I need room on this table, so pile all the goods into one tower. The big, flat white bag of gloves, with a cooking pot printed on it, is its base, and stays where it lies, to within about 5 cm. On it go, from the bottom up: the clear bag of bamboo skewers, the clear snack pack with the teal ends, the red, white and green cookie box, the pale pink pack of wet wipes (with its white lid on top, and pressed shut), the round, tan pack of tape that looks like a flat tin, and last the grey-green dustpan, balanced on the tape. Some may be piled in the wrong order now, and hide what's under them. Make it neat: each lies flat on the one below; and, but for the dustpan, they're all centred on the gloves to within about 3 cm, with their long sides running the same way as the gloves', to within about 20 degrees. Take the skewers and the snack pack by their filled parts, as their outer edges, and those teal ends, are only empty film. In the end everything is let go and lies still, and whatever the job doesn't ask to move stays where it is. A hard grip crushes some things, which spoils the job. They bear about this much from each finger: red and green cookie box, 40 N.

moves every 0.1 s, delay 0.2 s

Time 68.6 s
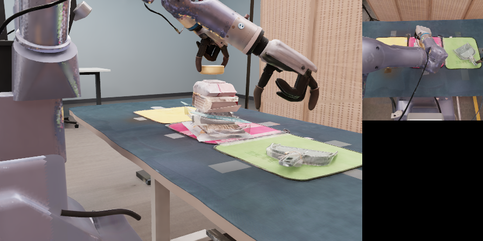C512 R554527421505581558600500491097e503437379 L522511513505600493581500558077e452424507

L501507494
L500508496
L500509497
L500509498
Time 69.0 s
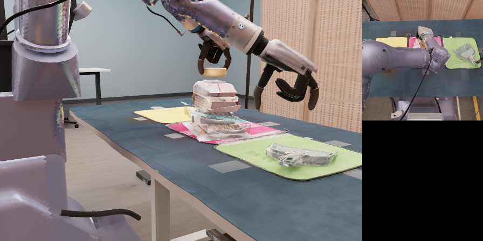C512 R554527421505581558600500491097e503437379 L524513510504600493582501558077e453426505

L500508499
L500505499
L500502500
L499502500500501500533
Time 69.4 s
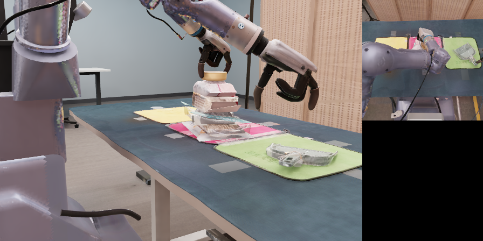C512 R554527421505581558600500491097e503437379 L524516510504600493582501558077e453428504

L499502499500501500533
L500501500500500500524
L500500500500500500506
hold
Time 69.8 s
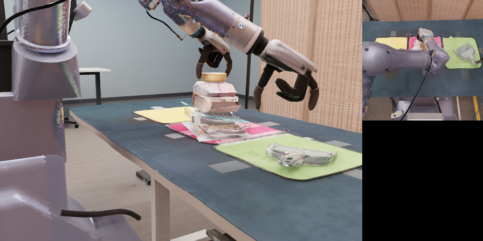C512 R554527421505581558600500491097e503437379 L524516510504600493582501557095e453428504

L499501499
hold
hold
hold
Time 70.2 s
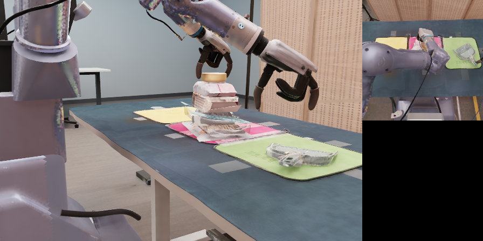C512 R554527421505581558600500491097e503437379 L524516510504600493582501557096e453428505

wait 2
R500502500500503500500 L500498500
R501504500500506500500 L500496500
R503509500500511500500 L500486500
R505513500500515500500 L500477499
R504516501500516501500 L499472502
R504516502500517501500 L497474504499499499500
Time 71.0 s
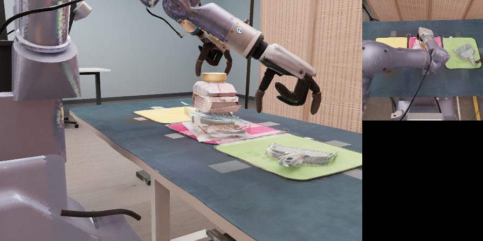C512 R555529420512581557598500479097e504441383 L524513510504600493582501557096e453426505

R505515501499517500500 L490486514498498498500
R505516501499517500500 L484498522498498498500
R505516501499517500500 L479506529498498499500
R504516501500517501500 L480506530498497498500
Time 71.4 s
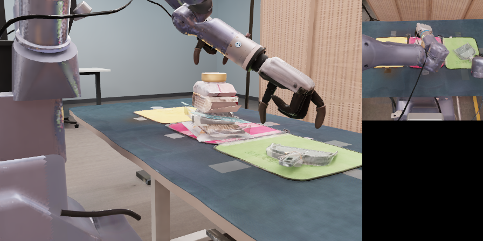C512 R557536419525582552590500457097e506450394 L521506512505599491582501557096e450420510

R504516502500517501500 L479508530498497498500
R504515501500517500500 L479508530498498498500
R501509502500510500500 L479508531498498498500
R499503502 L480509530498498497500
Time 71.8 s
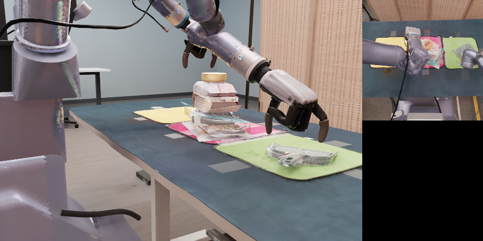C512 R560542419536582544577500436097e506458404 L512509523508599487580501560097e446418520

L479509529498498498500
L479509529499498498500
L480509529498498498500
L479509530498498498500
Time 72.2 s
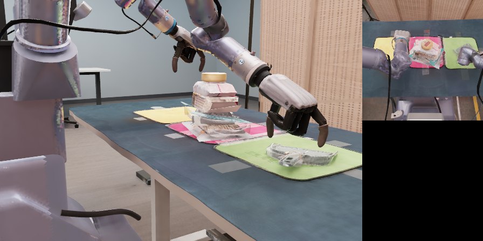C512 R560544419538582541573500432098e505460408 L504513534512598484578501562097e440418531

L478509530498497498500
L478509529498498498500
L479509528498498498500
L478509529498498498500
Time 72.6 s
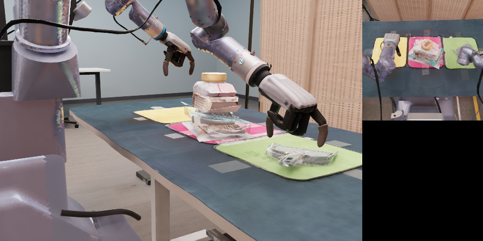C512 R560544419538583542573500432098e505460408 L497517544515597482576501565097e434419539

L478510528498498498500
L478510529498497498500
L479510527498498498500
L481508524498498499500
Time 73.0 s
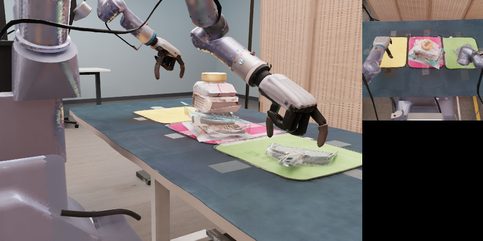C512 R560544419538583542573500432098e505460408 L487521556519596479574500567097e425421548

L485506517
L489504514499499499500
L491504513
L491504513499499499500
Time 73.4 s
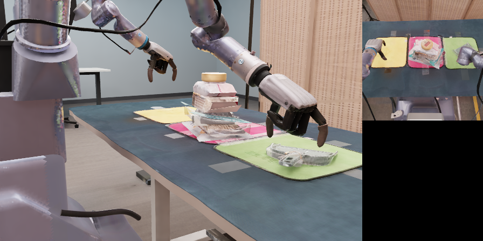C512 R560544419538583542573500432098e505460408 L481524564521595477573501569097e418423552

L493503509
L494502507
L496501506500499499500
L496501506
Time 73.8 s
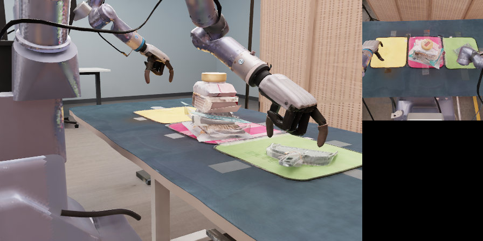C512 R560544419538583542573500432098e505460408 L478526568522594476572501569097e413424555

L495501507
L495502507499499499500
L496501505
L498500503
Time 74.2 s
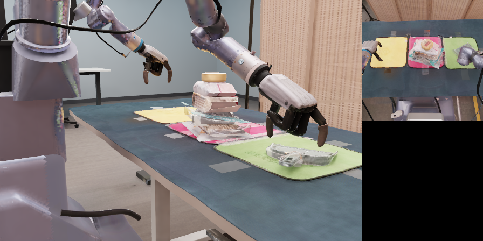C512 R560544419538583542573500432098e505460408 L476526571523594475572501570097e412424555

hold
hold
hold
R501505500
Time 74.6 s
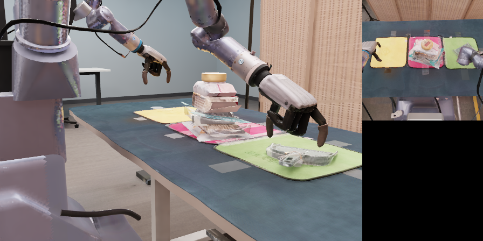C512 R560544419538583542573500432098e505461409 L475527571524594475571501570097e411425556

R501511499
R502518500
R503523499
R502521499
R500517500
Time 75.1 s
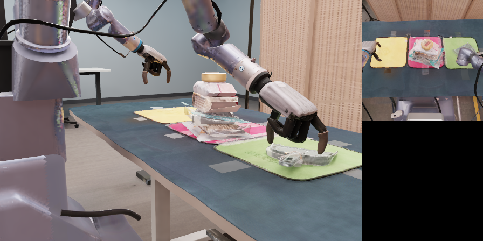C512 R560549419538582541573500432098e503464410 L475527572524594475571501570097e410425556

R500511500
R501508501
R502503501
hold
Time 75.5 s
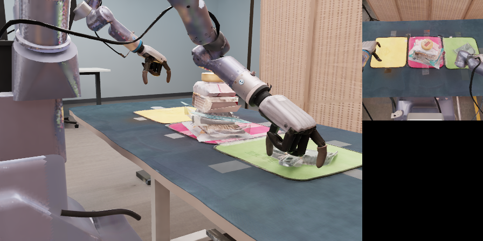C512 R560555419538583541573501432098e501468412 L475527572524594475571501570097e410425556

R501500500499499500460
R501500500499499500460
R501500500500499500460
R501500500500499500460
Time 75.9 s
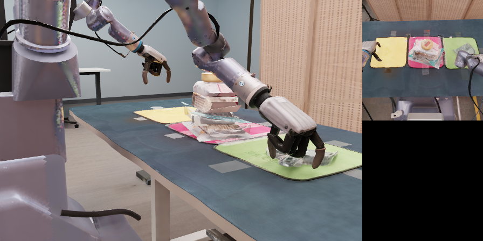C512 R560556419538583541573500432071e501468413 L475527572524594475571501570097e410425556

R500500499500500500460
R500500500500500500480
R500500500500500500488
R500500500500500500488
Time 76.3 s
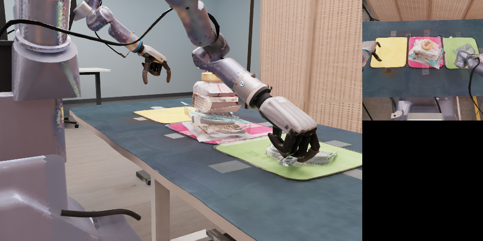C512 R561556419538583541574500432018e501468413 L475527572524594475571501570097e410425556

R500500500500500500488
R500497500
R500494500
R500486499
R500480499
R501481499
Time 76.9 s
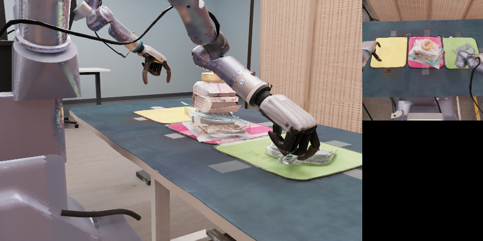C512 R561554419538583541574500433018e502467412 L475527572524594475571501570097e410425556

R500486500
R499494500
hold
hold
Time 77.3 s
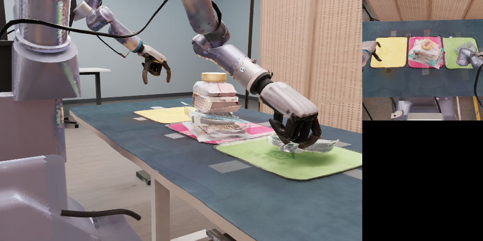C512 R561548419538583541574500432018e504463410 L475527572524594475571501570097e410425556

hold
R498492506500498500490
R496484511500496500490
R494470523500492500490
R492459531500489500490
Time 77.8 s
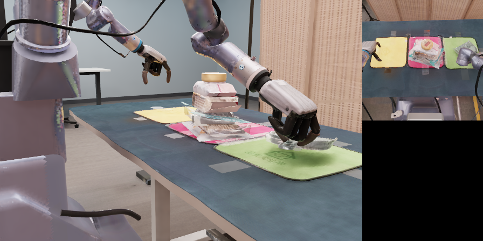C512 R560547420537583542574500433018e504462409 L475527572524594475571501570097e410425556

R493453536501488499490
R493453536501488499490
R494455537500488499490
R495456537500488499490
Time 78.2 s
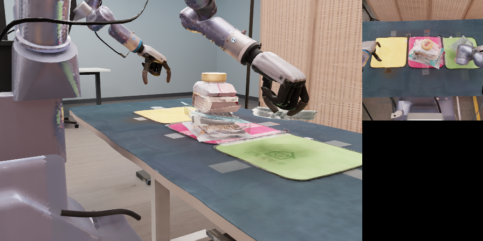C512 R557533430531583546583500444018e507453409 L475527572524594475571501570097e410425556

R495461536501488500490
R494465536501488500490
R491472534501489500490
R489478532501489499490
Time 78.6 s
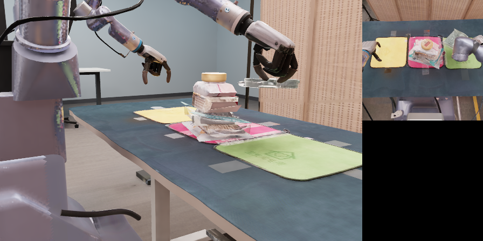C512 R554514446522583551592500460018e507441413 L475527572524594475571501570097e410425556

R486485530500488499490
R484489531500487500490
R483493533501487500490
R484495534501487500490
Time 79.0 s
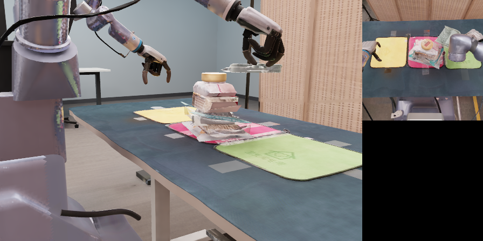C512 R549507458513583554597500476018e507436417 L475527572524594475571501570097e410425556

R484498535500487500490
R485499536501487500490e497505512
R485499536501487500490e497505512
R486499536501487500490
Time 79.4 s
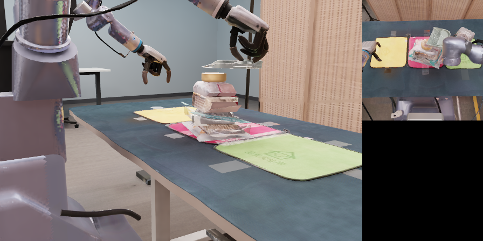C512 R543505471503583556600500493018e505435421 L475527572524594475571501570097e410425556

R492499524500492500490
R494499520500493500490
R494500520500493500490
R492501522501492500490
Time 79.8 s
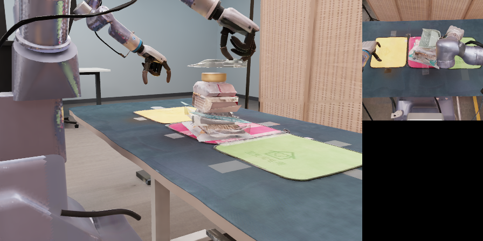C512 R539505482495583556600501508018e504436425 L475527572524594475571501570097e410425556

R495503517501494499490
R496505513500495499490
R497505511500496500490
R498504508
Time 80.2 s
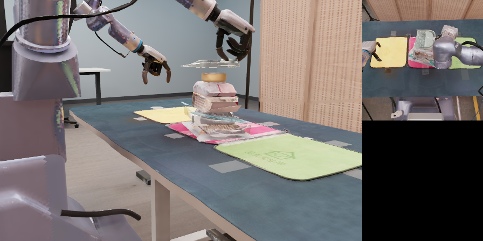C512 R536505489490583555599500517018e504437427 L475527572524594475571501570097e410425556

R499505504
R499507502
R500507502
R501507502
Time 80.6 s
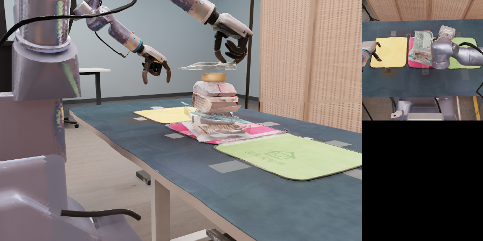C512 R535507492488583555598500520018e503438428 L475527572524594475571501570097e410425556

R501507501500499500490
R500504501
hold
R500501500500500500540
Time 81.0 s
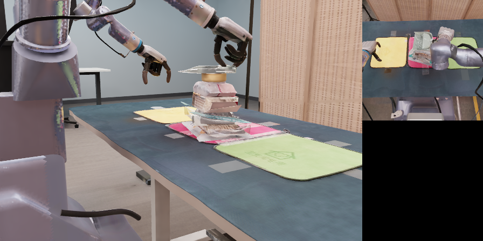C512 R535510492488583555598500520018e503439428 L475527572524594475571501570097e410425556

R500501500500500500540
R500501500500500500540
R500501500500500500521
R500501500500500500512
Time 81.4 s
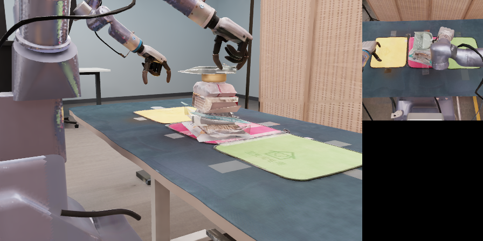C512 R535510492488583555598500521047e503439428 L475527572524594475571501570097e410425556

R500500500500500500505
hold
hold
hold
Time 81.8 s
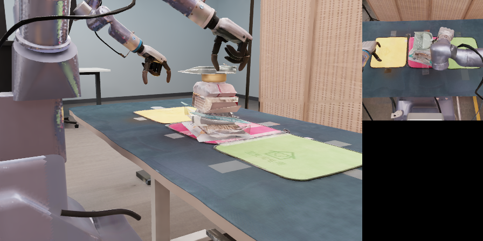C512 R535510492488583555598500521060e503439428 L475527572524594475571501570097e410425556

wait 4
R500498500
R500495500
R500485500
R499475501
R501468498500500499507
R501466493500500500507
R505466479501500500519
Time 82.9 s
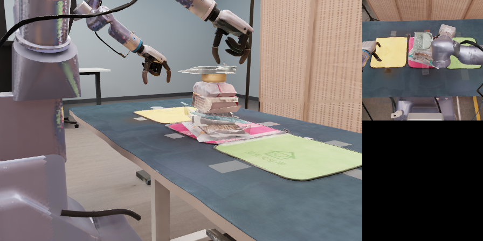C512 R535503492488583555598501520061e503435426 L475527572524594475571501570097e410425556

R508466469501500500518
R511468462500500500524
R510468464500500500517
R507477474500500500514
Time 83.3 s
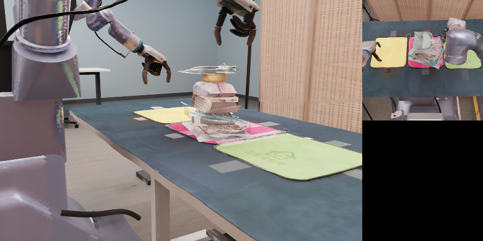C512 R538490483488583555598501521081e505426417 L475527572524594475571501570097e410425556

R504485483501500500509
R500494493501500500506
R500498498
hold
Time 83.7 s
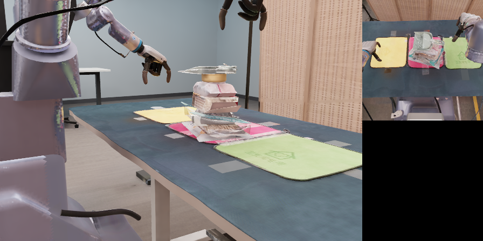C512 R540482473488583555598500521096e504420406 L475527572524594475571501570097e410425556

hold
hold
hold
hold
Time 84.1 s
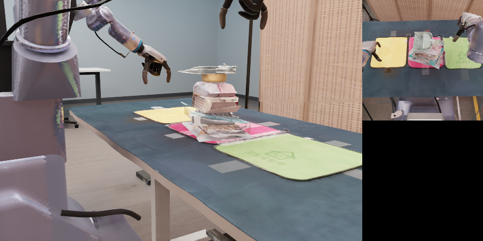C512 R541482473488583555598500520097e504420406 L475527572524594475571501570097e410425556

hold
hold
hold
hold
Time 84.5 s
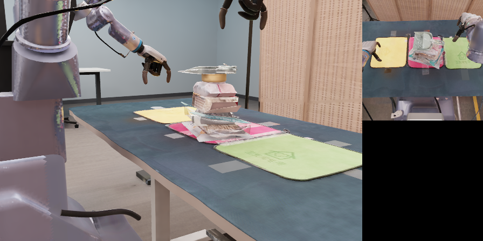C512 R540482473488583555598500520097e504420406 L475527572524594475571501570097e410425556

hold
hold
hold
hold
